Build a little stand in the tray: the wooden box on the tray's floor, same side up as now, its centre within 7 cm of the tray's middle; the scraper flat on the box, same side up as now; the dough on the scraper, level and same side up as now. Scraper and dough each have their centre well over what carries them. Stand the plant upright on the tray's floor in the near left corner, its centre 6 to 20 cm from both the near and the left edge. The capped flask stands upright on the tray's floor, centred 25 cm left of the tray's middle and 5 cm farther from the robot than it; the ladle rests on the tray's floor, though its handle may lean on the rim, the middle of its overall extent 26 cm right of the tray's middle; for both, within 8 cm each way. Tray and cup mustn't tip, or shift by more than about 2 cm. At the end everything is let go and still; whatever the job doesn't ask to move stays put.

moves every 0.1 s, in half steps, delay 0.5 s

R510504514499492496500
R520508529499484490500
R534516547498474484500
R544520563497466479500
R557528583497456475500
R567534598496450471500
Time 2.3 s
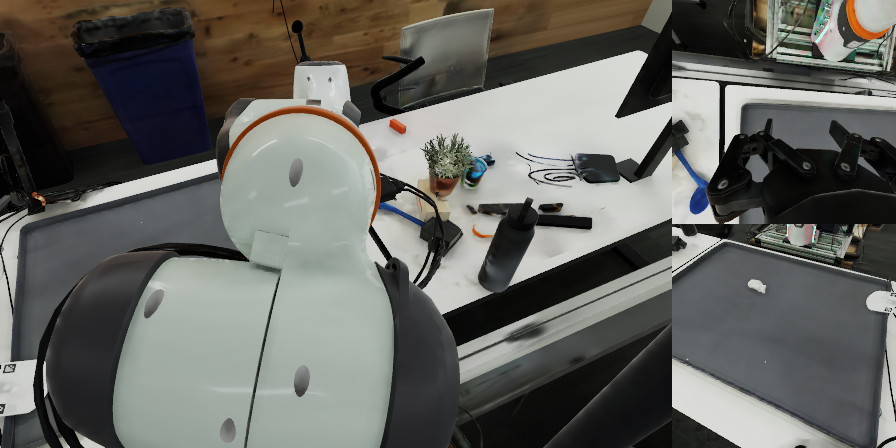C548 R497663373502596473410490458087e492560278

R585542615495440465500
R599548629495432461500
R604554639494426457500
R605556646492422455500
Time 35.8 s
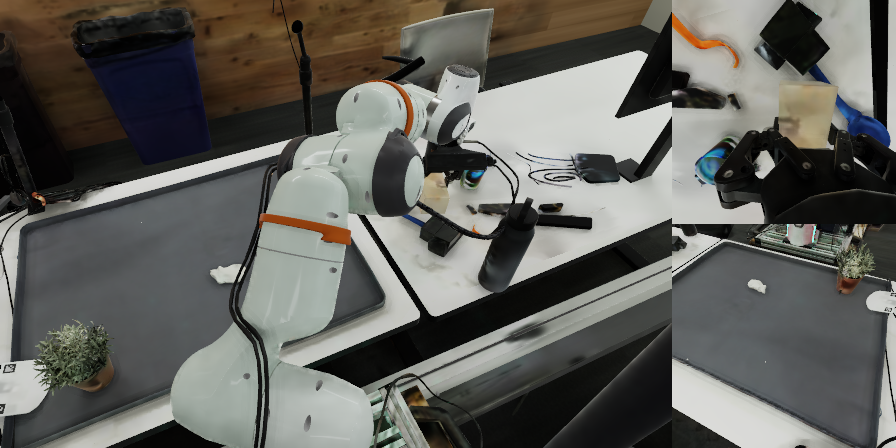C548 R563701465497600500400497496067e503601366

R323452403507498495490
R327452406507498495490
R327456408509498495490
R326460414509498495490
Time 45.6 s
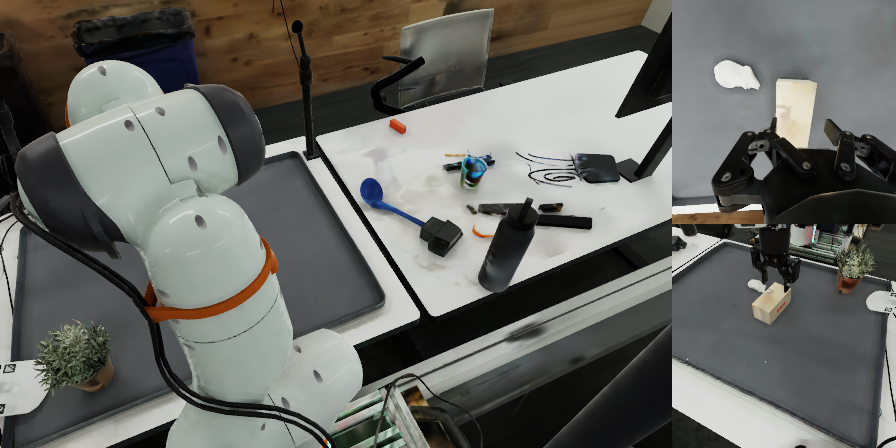C548 R398695409503600502404503471065e458567329

R371498396530488474500
R366498399530488474500
R363502396530488476500
R361508394528488476500
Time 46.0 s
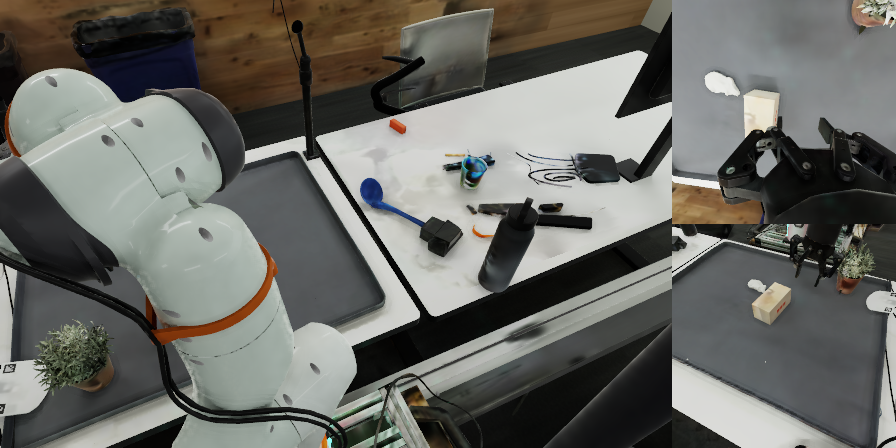C548 R380692389515598512409519463059e454566322

R366516389528488476500
R369524383530488476500
R376536376530488476500
R383544369529488478500
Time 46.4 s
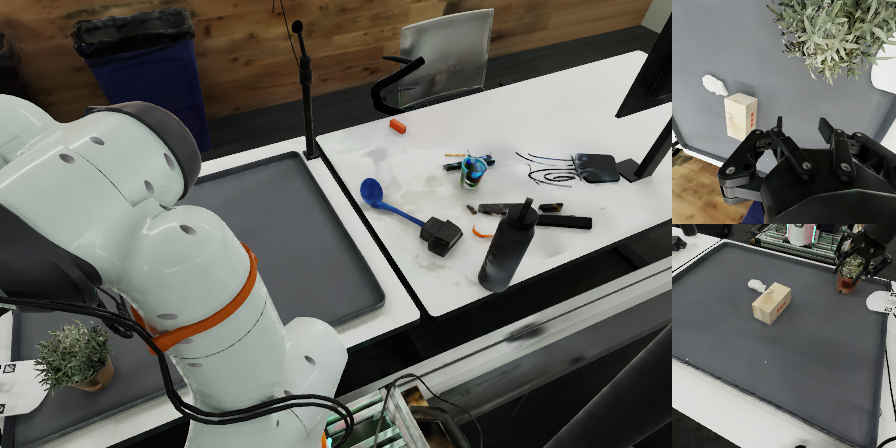C548 R363689370527593526416536459059e445569317

R395552371527488479500
R406556374527488481500
R422556394524492485500
R433552412522494489500
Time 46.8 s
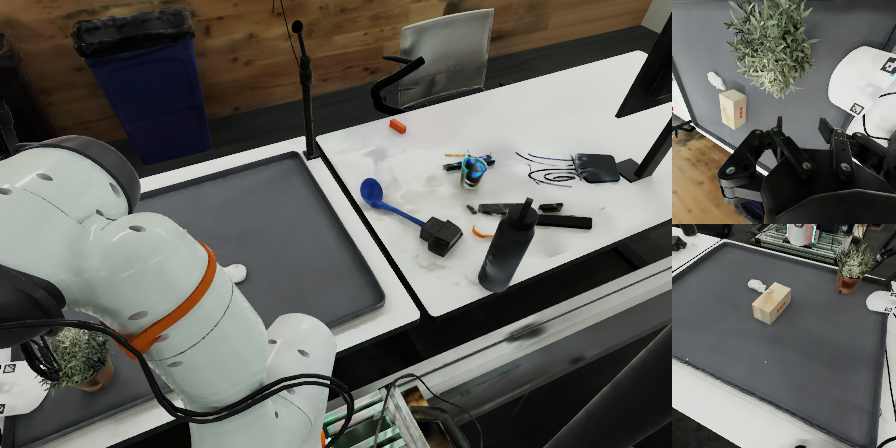C548 R347688349536585539425551457059e431577312

R446544440517496492500
R453536459515496496500
R466526481510498499500
R477520493506498503500
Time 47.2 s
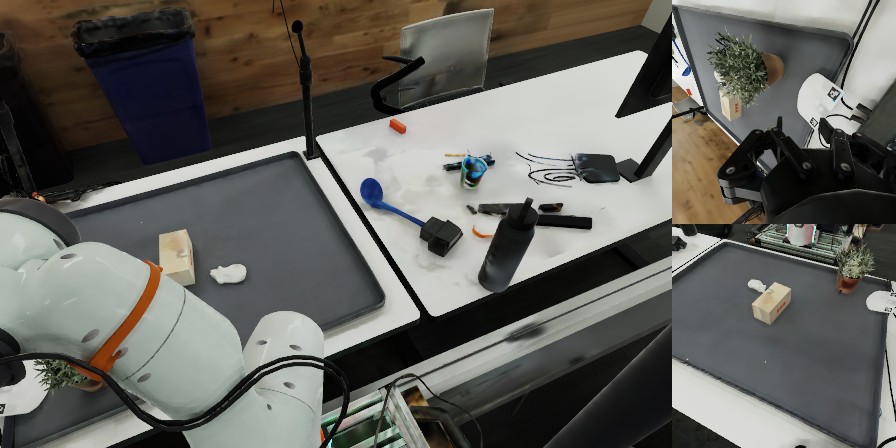C548 R337694327542576550436564458059e417589304

R482516500
R484512502503498505500
R484512502503498505500
R486512500
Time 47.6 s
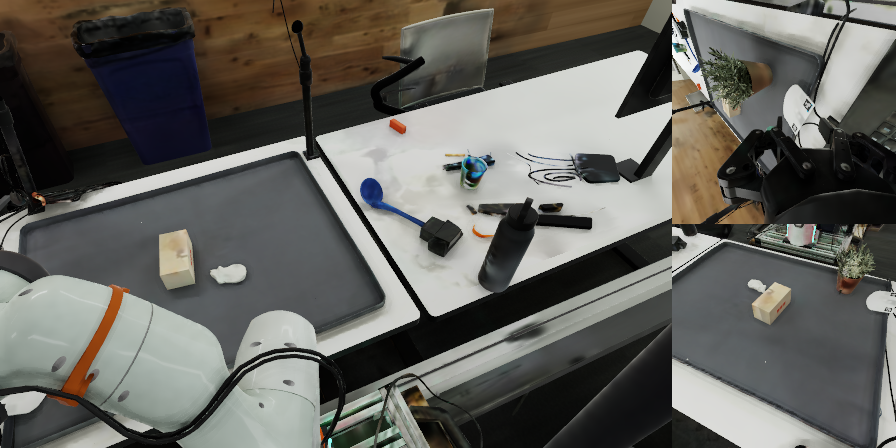C548 R332698318545571554440569459059e410598298

R486512500
R486512500
R486512500
R486512498
R488510496
R492508497
R496504497
R498500500
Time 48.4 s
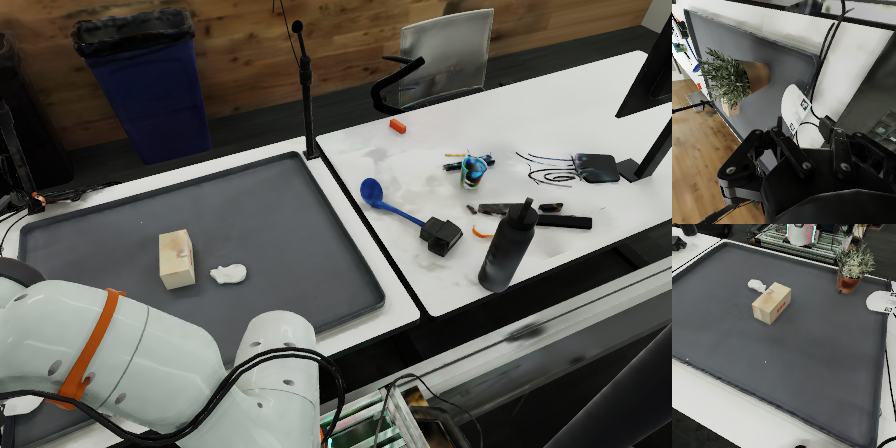C548 R332699318544571554440569459059e409600297

hold
hold
hold
hold
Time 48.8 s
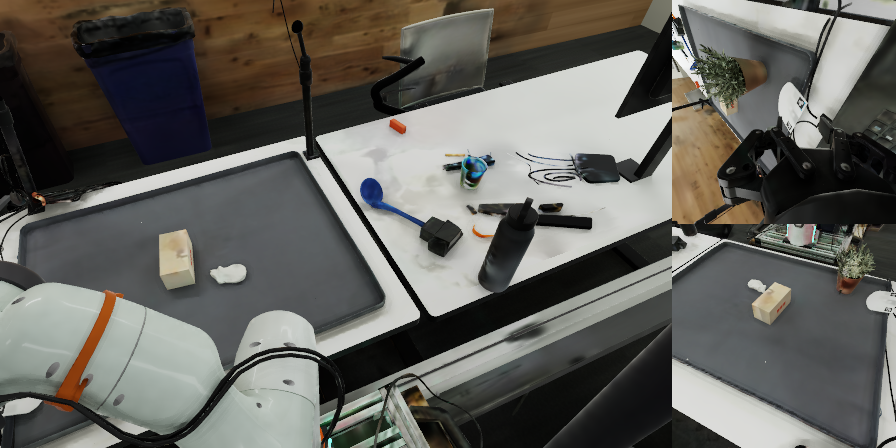C548 R330700318543571555439568459059e409601297

hold
R507514507498498500471
R513528510494496501471
R520542515492494503474
R529552522488492502484
R533544523490492503493
R535532523492494501500
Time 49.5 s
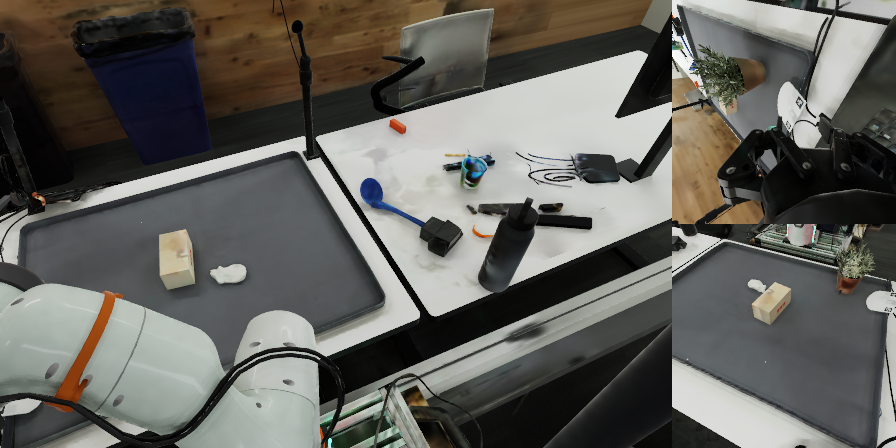C548 R330700318543572555439568459056e409602297

R535520521494494499500
R534514519
R532512516
R532512516
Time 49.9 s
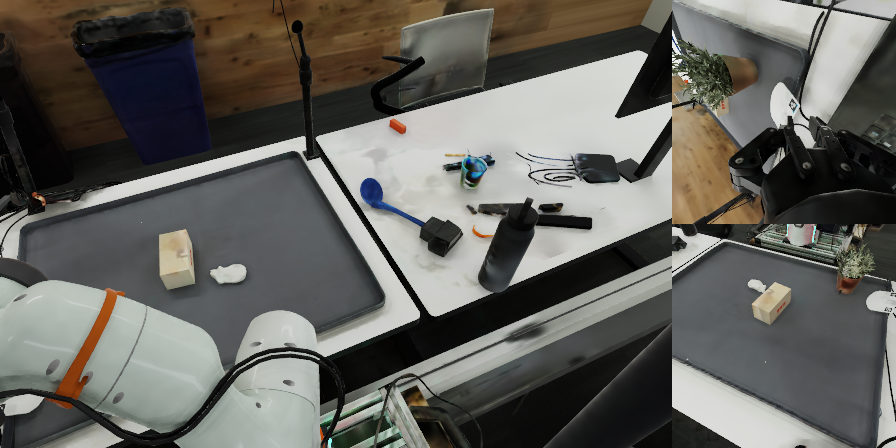C548 R330709320540575553439565455030e409601299

R526506514
R523498509
R519492507
R516490504
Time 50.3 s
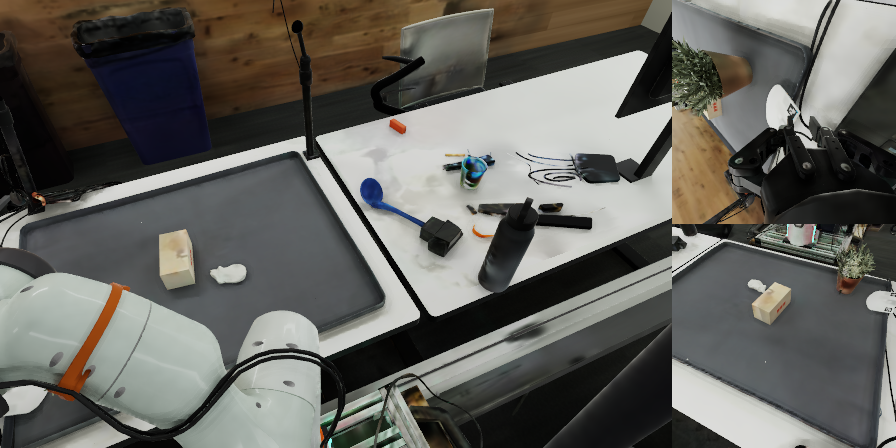C548 R333713323540576552439564453030e409601301

R516488504
R516490504
R514492504500500502469
R512494504500500500469
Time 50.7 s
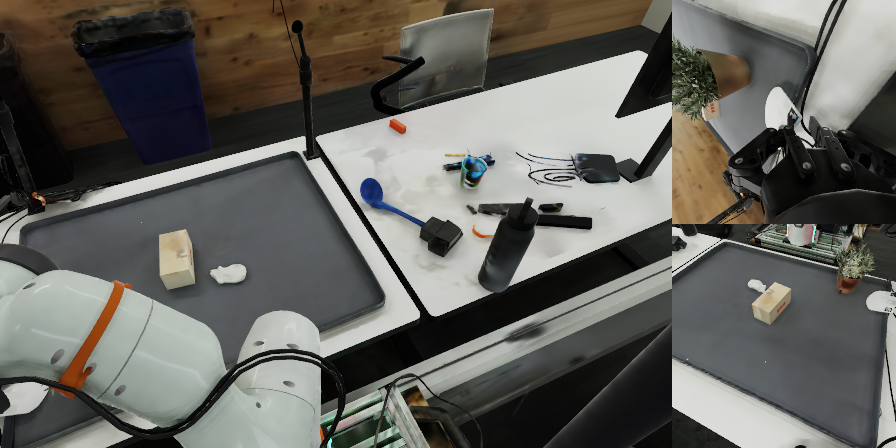C548 R334715324540576552440564453030e410600302

R508496503500500500472
R504500501500500500482
R500504500500500500489
R498508500500500500489
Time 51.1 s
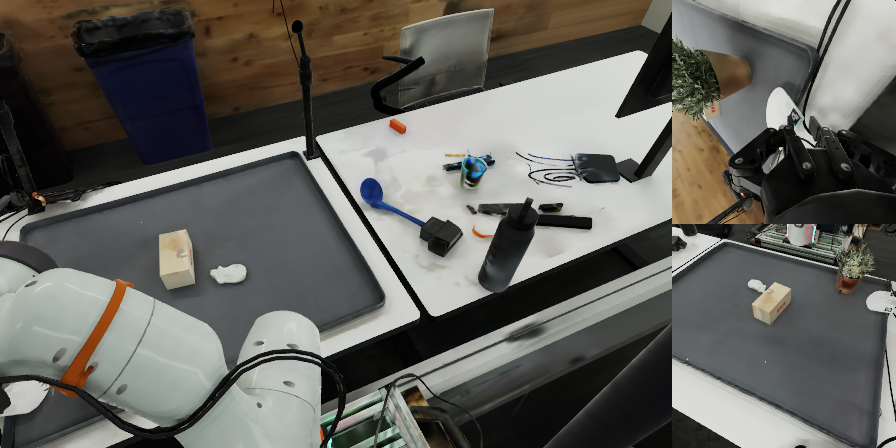C548 R335714324539576552440564452027e410599302

R496510499500500500490
R496510499
R496510499
R496510499
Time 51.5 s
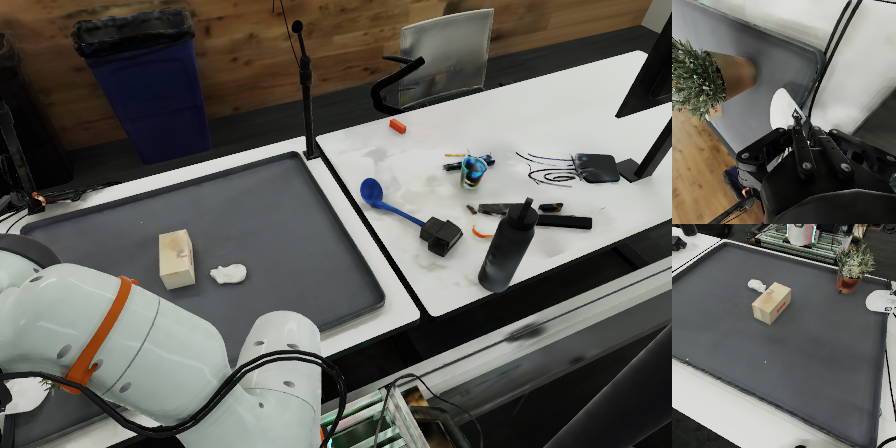C548 R337713324539576552440564452009e412597303

R496510499
R498496502
R499482504
R501466506
R503452506
R505440507
R505434505498500498492
R504426503498498498494
R504422499497498495495
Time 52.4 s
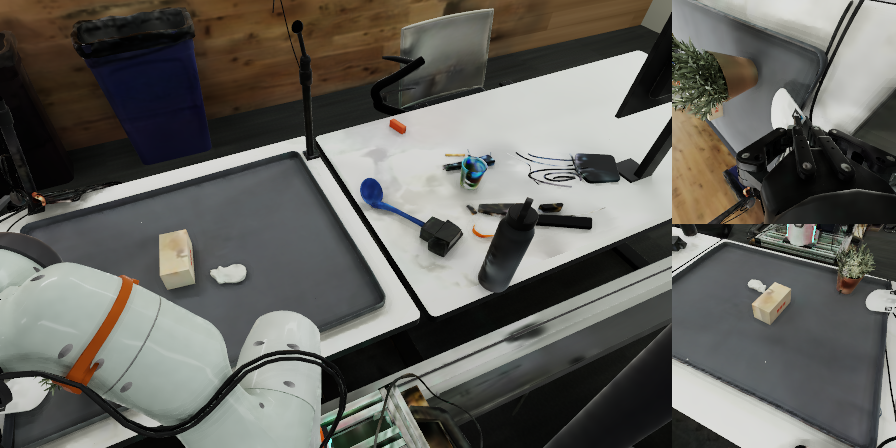C548 R337711325539576552439564452008e413595303

R507430495495498495500
R509440493495500493500
R511460491495500493500
R512478489495500491498
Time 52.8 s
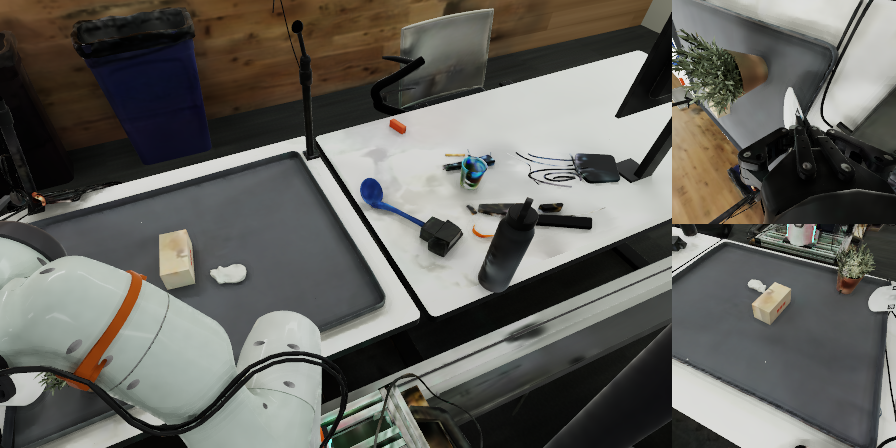C548 R337703327538576553438563454002e415591303

R512488487493500491498
R512494487493500491498
R510492487493500491498
R508492489495500493498
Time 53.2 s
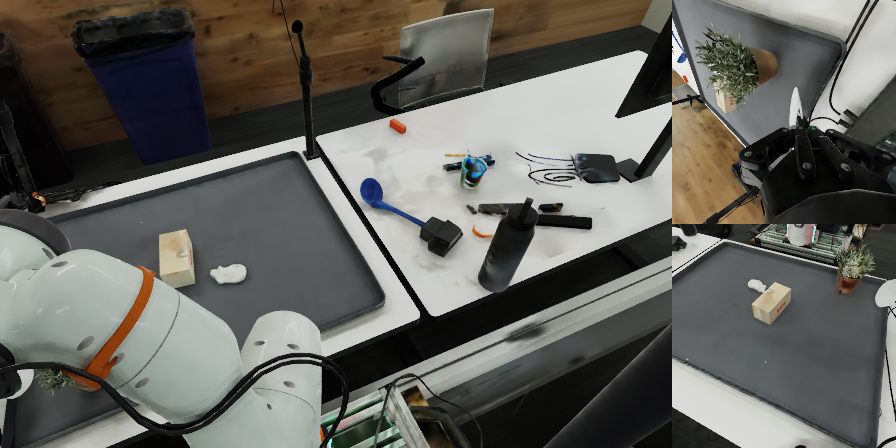C548 R336694328536576554437563454001e418587303

R503492490495500493498
R499492494
R497494495
R494498499
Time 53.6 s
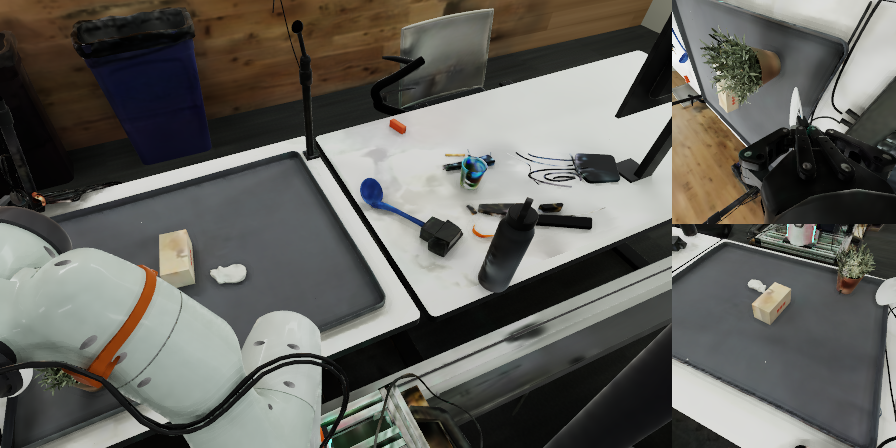C548 R337694327537576554438563454001e419586303

R496502501
R496504501
R498504500
R498506500
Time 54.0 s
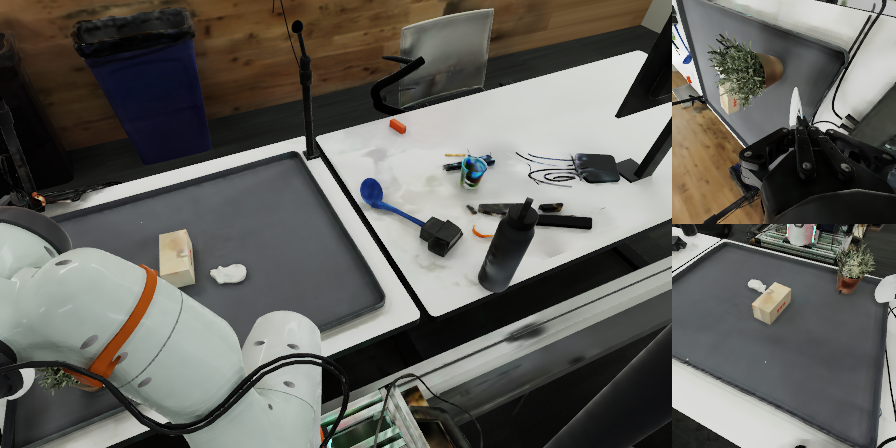C548 R338693326539576552440564452001e419586303

R498506500
R498506500
R498504500
hold
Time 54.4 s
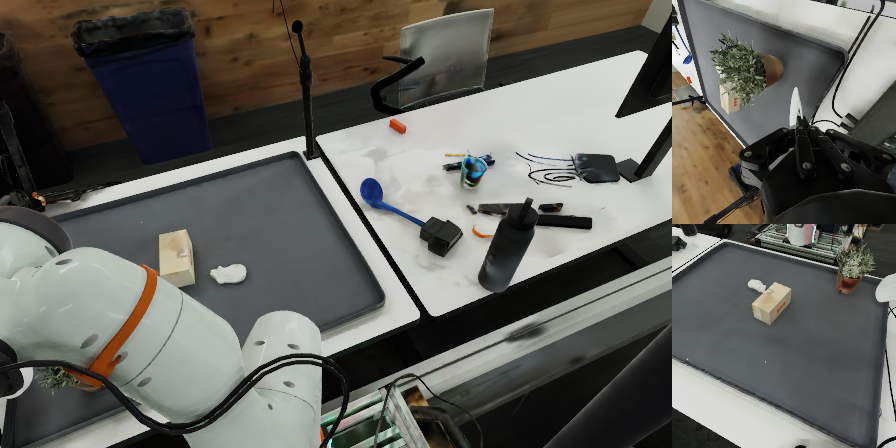C548 R338692326539576552440564452001e419586303

hold
hold
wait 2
R500480500
R502462502
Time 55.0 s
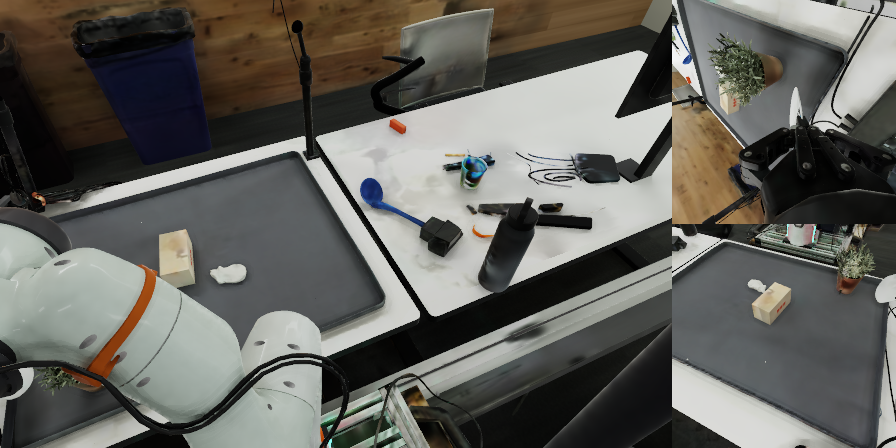C548 R338693326539576552440564452001e419587303

R501428504
R505398505
R509358507500500500498
R515330508
R523314521501502496498
R532310533501504494498
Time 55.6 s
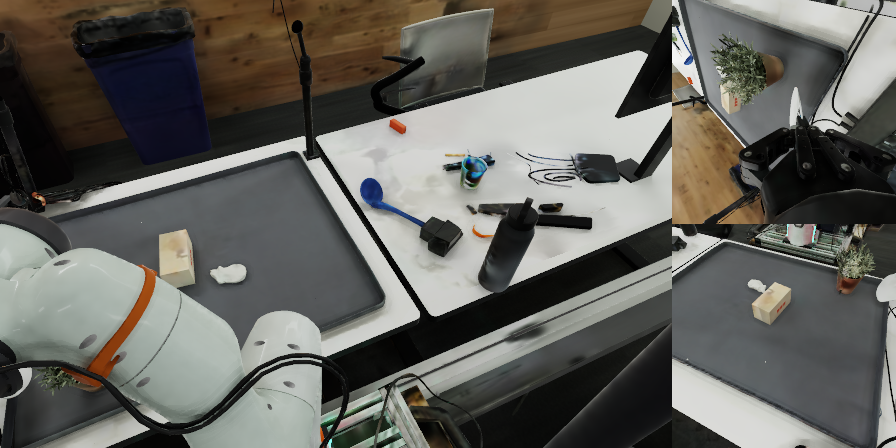C548 R337690327540576552440564453001e419586303

R548328561502510488498
R561348585502514484498
R579394620505520478498
R587430643507524475498
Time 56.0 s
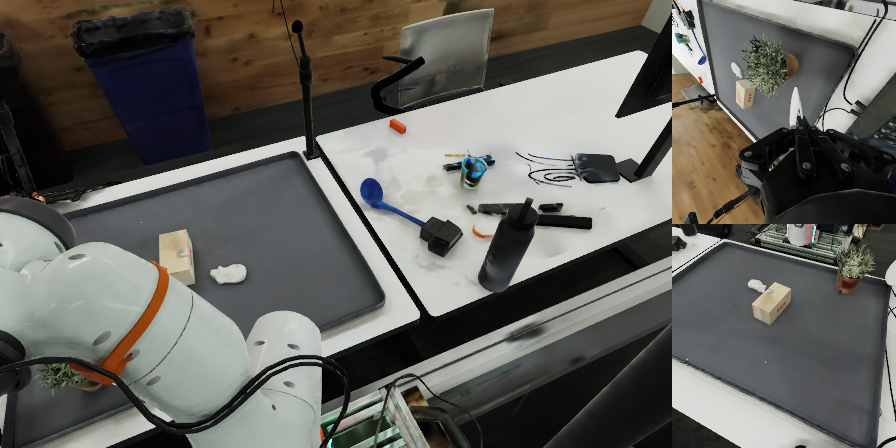C548 R338668329541575552440565454001e424581302

R596474656510526473498
R597504663512526471498
R597528663512524469498
R599546659513524467498
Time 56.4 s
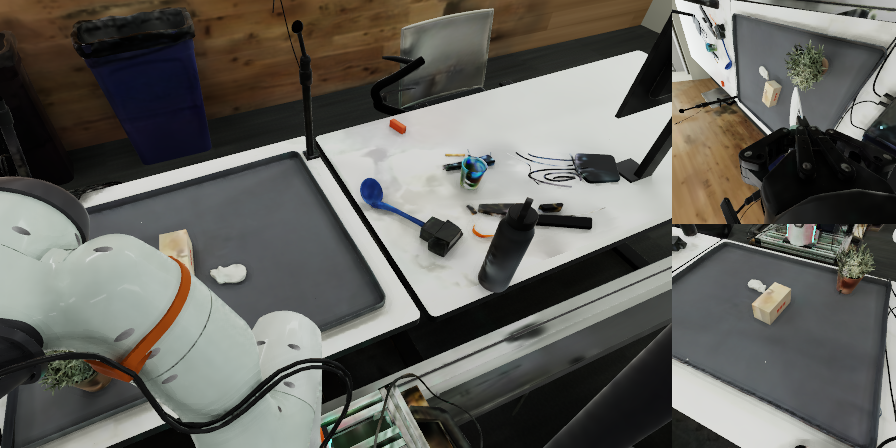C548 R347642339551570550442571459002e429577304

R600554657513522465498
R600556655513522465498
R596560652513522467498
R595562650512522469498
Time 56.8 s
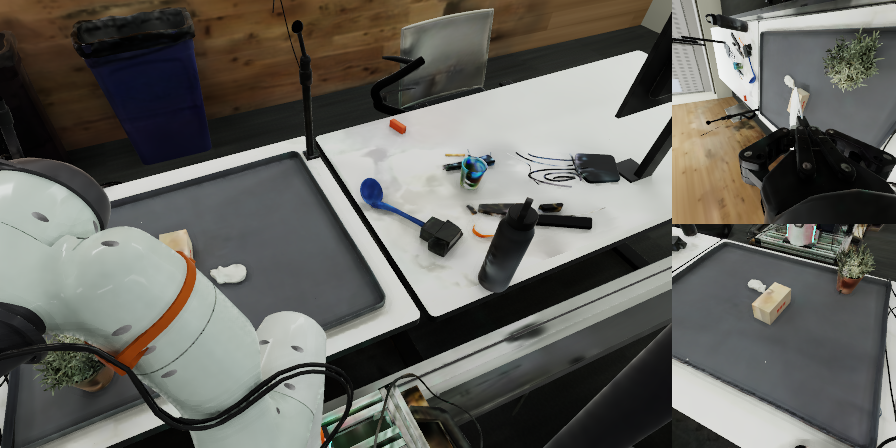C548 R362640362567561543447579471001e428578310

R579590632512518473498
R561614615511514477498
R533640583508508483498
R512652558510502489498
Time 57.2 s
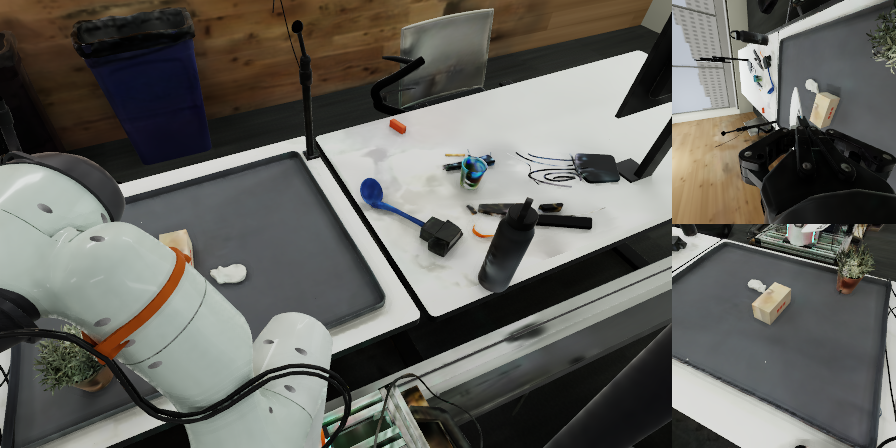C548 R377649386582546534457589481001e425584319

R497638538511500495498
R490620527510498499498
R489592523510498503498
R489574521509500505498
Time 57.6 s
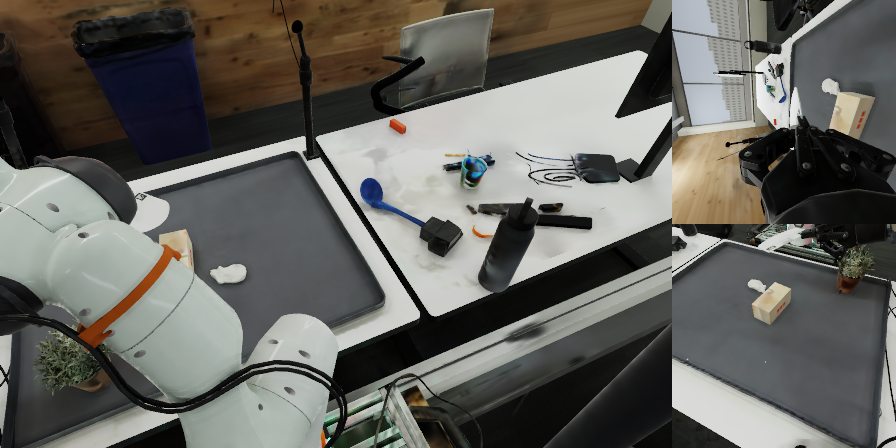C548 R391665402590534525468594487002e420594327

R491562519509500505498
R492560517507500507498
R492550515507500507498
R494542515507500507498
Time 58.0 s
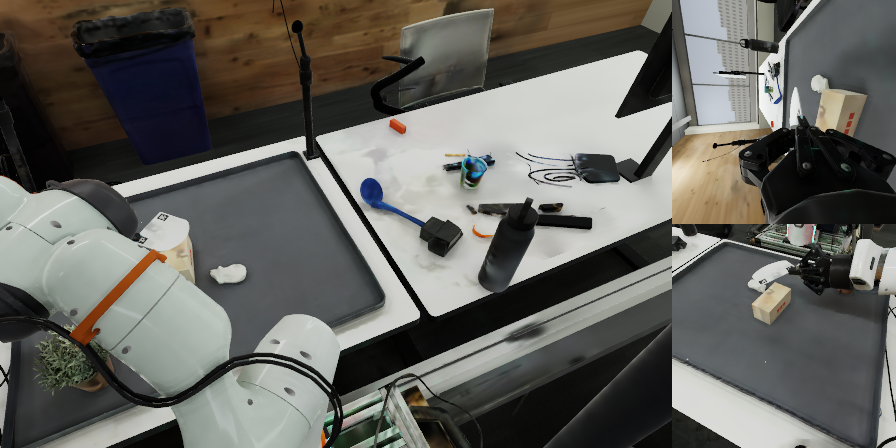C548 R392686405592529526473595488001e415606332

R494532515507500507498
R494528515507500507498
R494520513507500507498
R494514513507500507498
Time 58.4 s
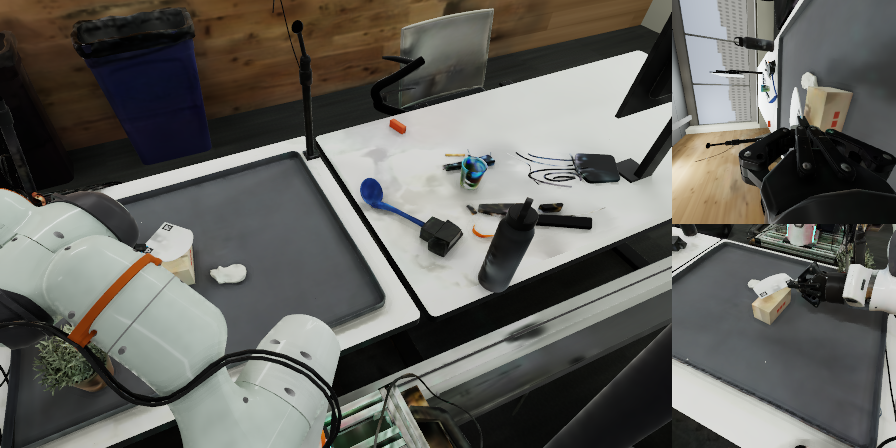C548 R392694406592529526473596489001e413612333

R494510513507500505498
R494508513505500505498
R496506512505500505498
R496506512505500505498
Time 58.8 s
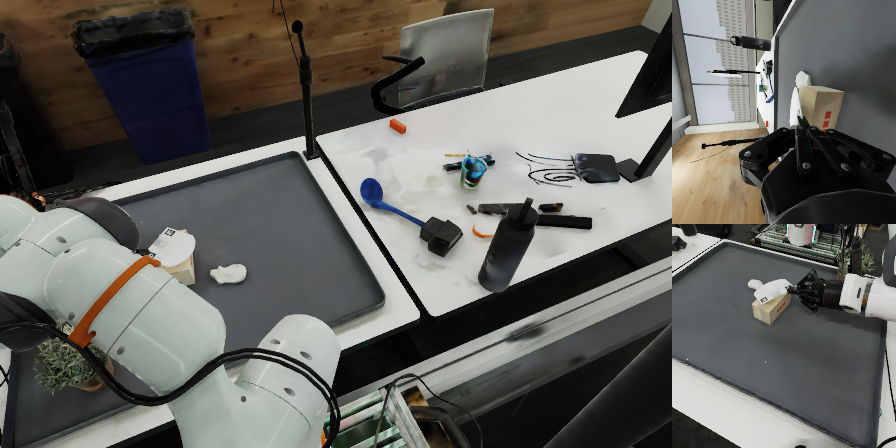C548 R392698406592529526473596489001e412614333

R497504510505500505540
R497502506504500503540
R498502502502500502540
R498500500502500500540
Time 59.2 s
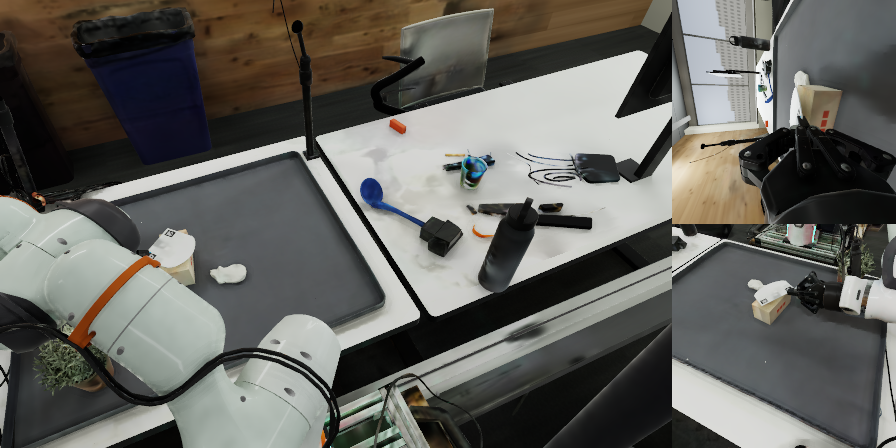C548 R391699406592530526472595489001e412615333

R498500498502498500540
R498500498500498500533
R500500498500498500524
R502498498500500500515
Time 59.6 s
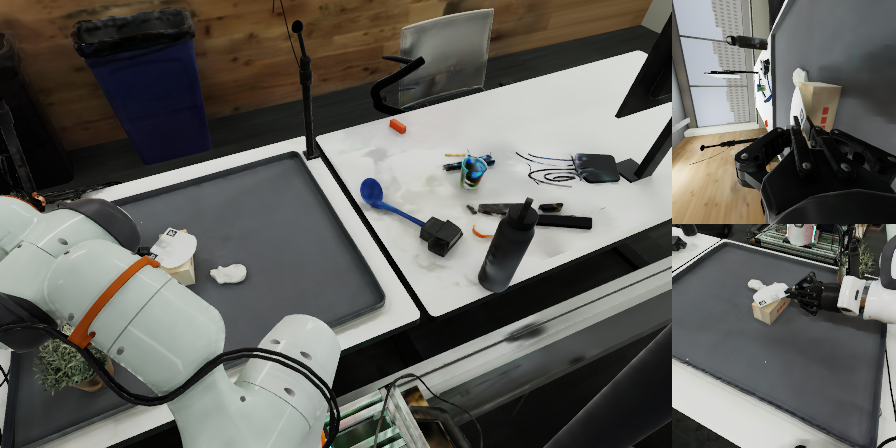C548 R391699408591531526470595491022e412615334

R504498501500500498507
R504500501
hold
hold
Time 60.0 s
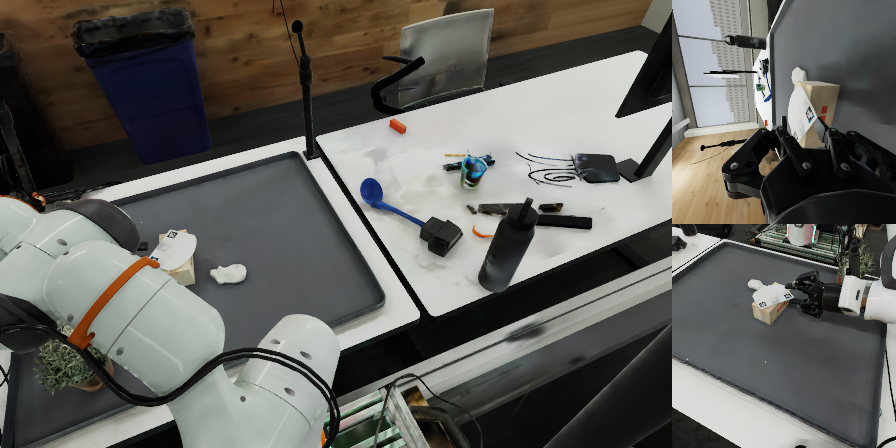C548 R390700408591531527470595492056e412615333

hold
hold
hold
hold
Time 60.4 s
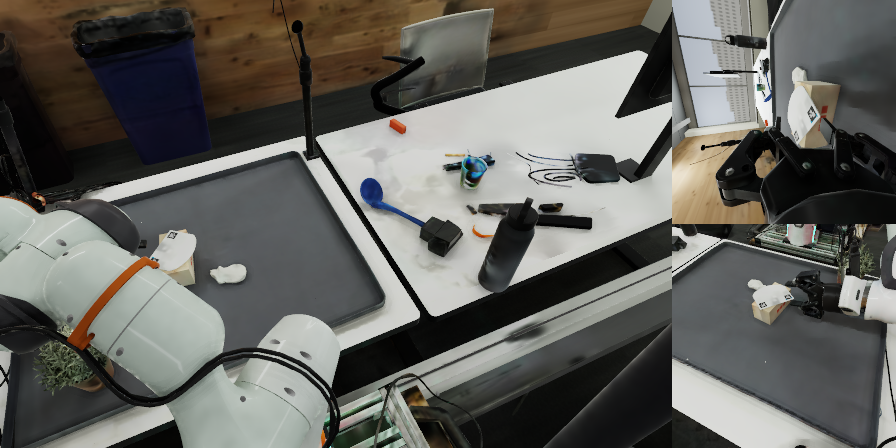C548 R391700408591531527470595492063e411615333

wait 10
R481494491498502500500
R462490483
R452480481495502509500
R448476481491500519500
R467458489488500531500
R484438496484502542500
R510426499486508555512
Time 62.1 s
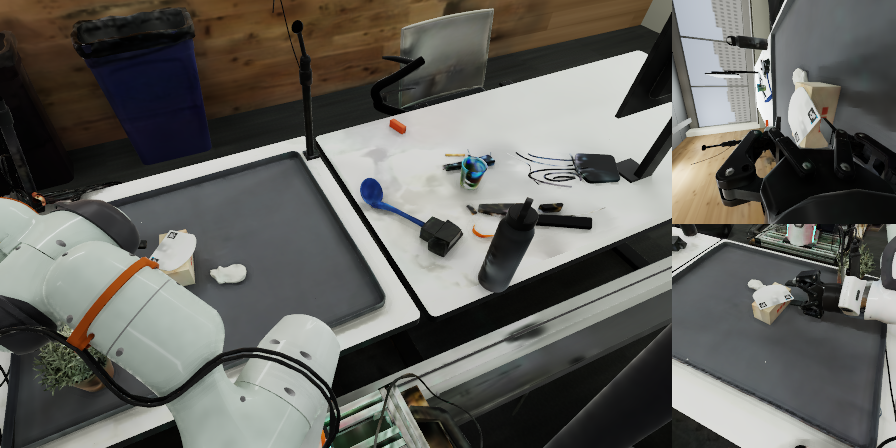C548 R390699407592530526471595493063e411615333

R533420498487516563512
R563442495502534563509
R586468488514552560500
R597496481520564557500
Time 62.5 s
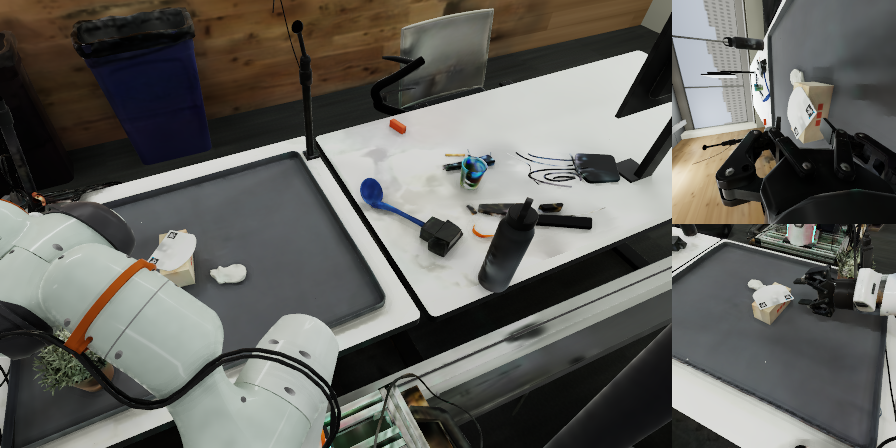C548 R384694405589538526463592492063e413610332

R600512479525570554500
R600520479527574552500
R596520479527576552500
R594524479529576552500
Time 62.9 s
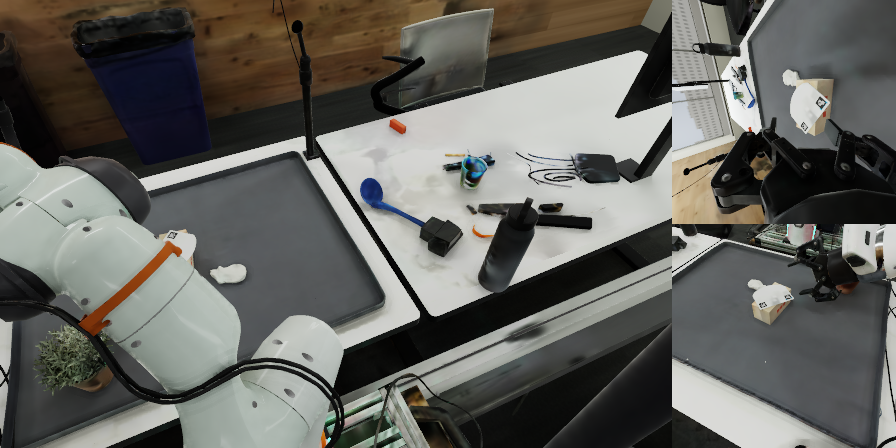C548 R389684408577562514437578499075e425593333

R592528478529576554500
R592536478529576552500
R592542478529576552500
R588548480529574550500
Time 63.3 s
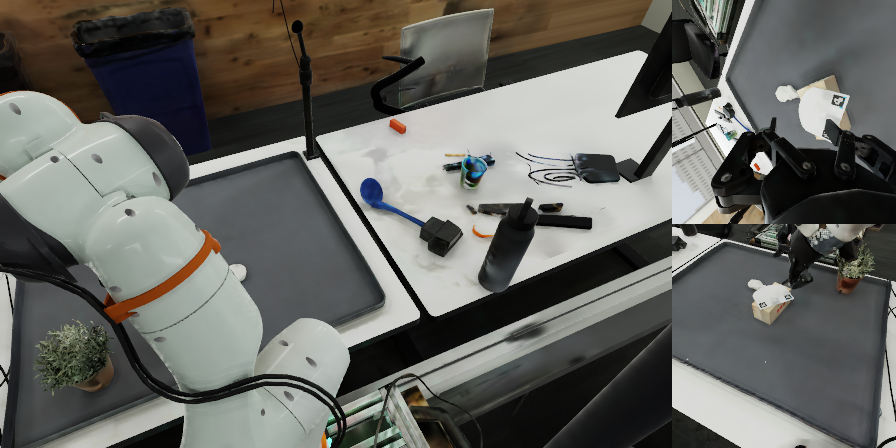C548 R404687408561579497426559533075e439579333

R583550481529572550500
R573546482526566544500
R565538485525560540500
R550528487519548535500
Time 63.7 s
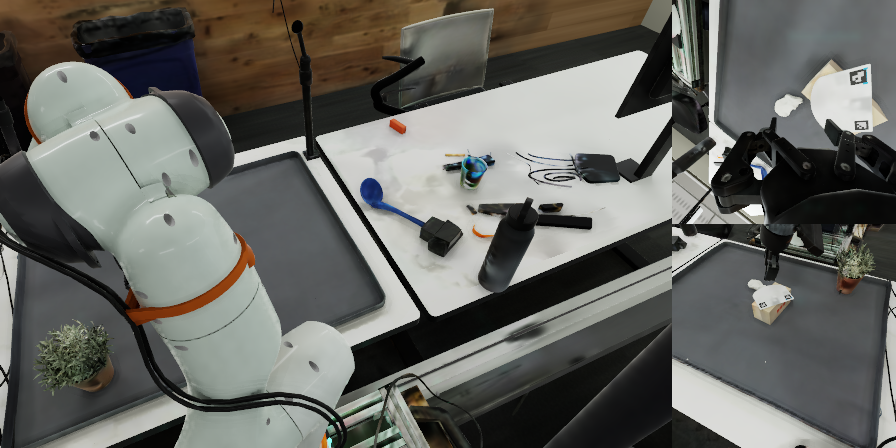C548 R418693408538592490434534567075e453570330

R540520491518540531500
R527510496515530522500
R518506500512522518500
R505498505507514509500
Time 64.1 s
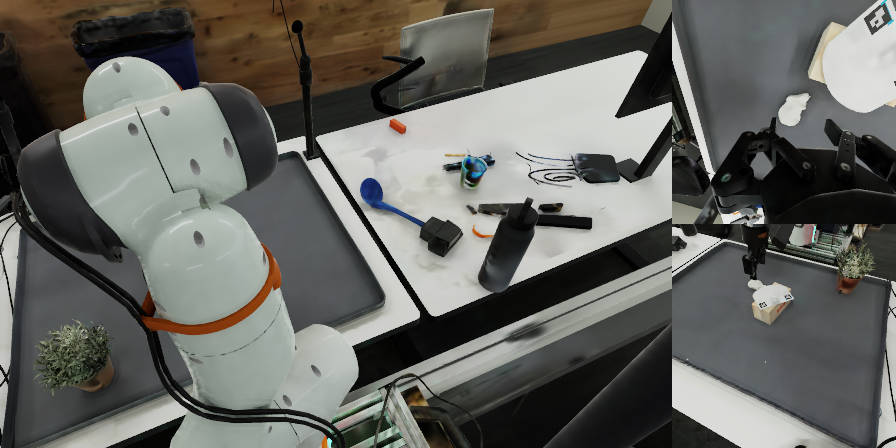C548 R432703407514599493456512589075e463565327

R499492508505508505500
R495488509504504503500
R495488509504504503500
R495488509504504503500
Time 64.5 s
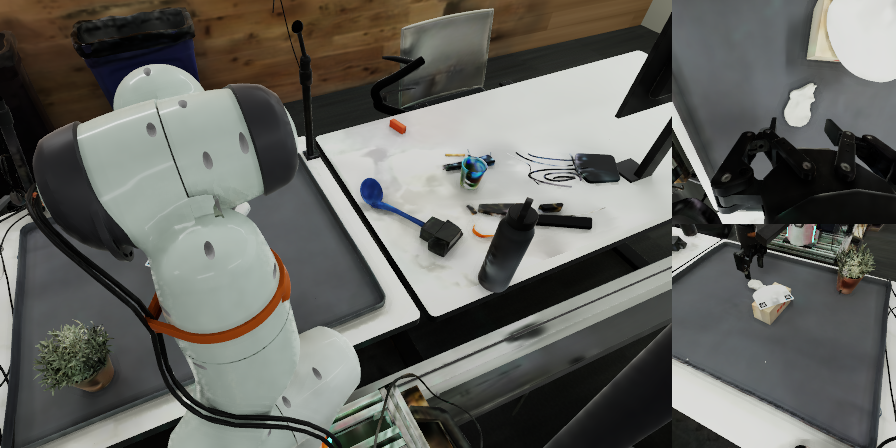C548 R438708406502600498471502596075e467563326

R495488509504504503500
R495488509504504503500
R495488509
R497490508
R497494506
R499498504
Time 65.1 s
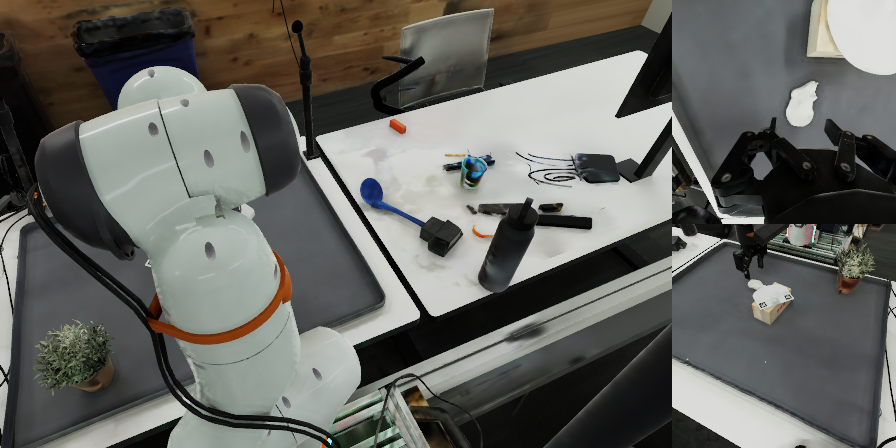C548 R438708405501600498473502596075e467563325

hold
hold
hold
R496514497500498500500
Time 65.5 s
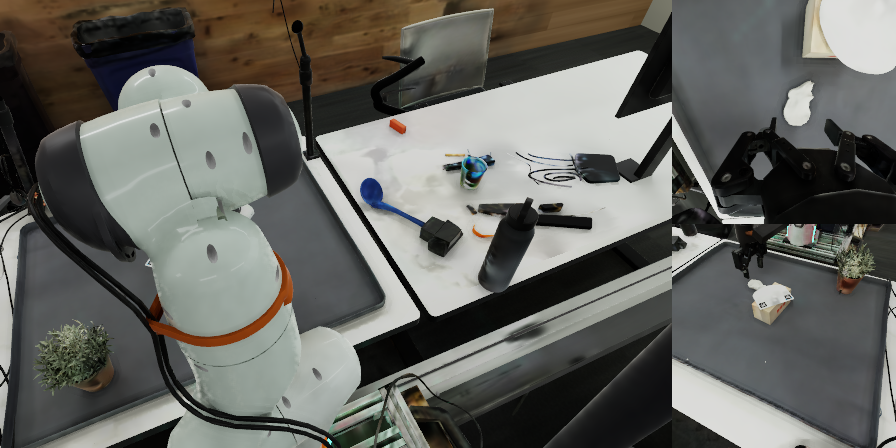C548 R438707407500600500475500597075e468563325

R495526495500496500500
R495544495
R499562496
R502568498
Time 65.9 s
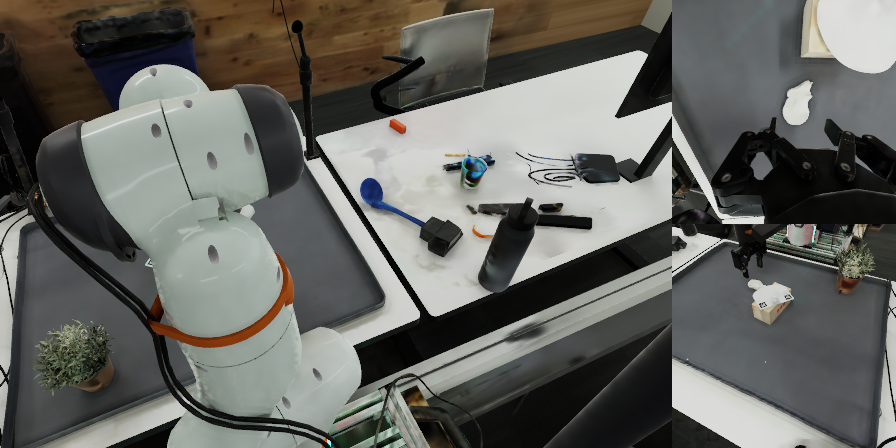C548 R438707407500600500475500597075e468563325

R504568499
R506560501
R504550503
R503534505
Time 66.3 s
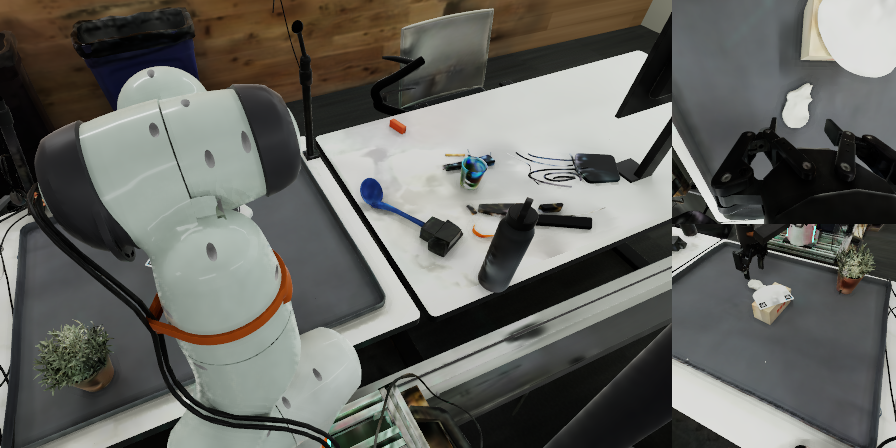C548 R436710406500600501475499597075e466564327

R503522506
R503514506
R501508508
R501508508
